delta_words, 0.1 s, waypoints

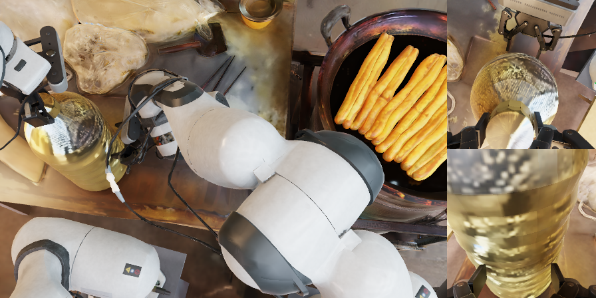R -280 953 382, -81 59 2, 3 1 100, 82. L -371 743 373, 1 100 0, 28 0 -96, 59. Camera 1106, 0 94 35, 100 0 0

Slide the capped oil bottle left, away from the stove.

R right 0 tipaway 0 open 1 L right 2 up 2 near 2 ccw 2 open 30
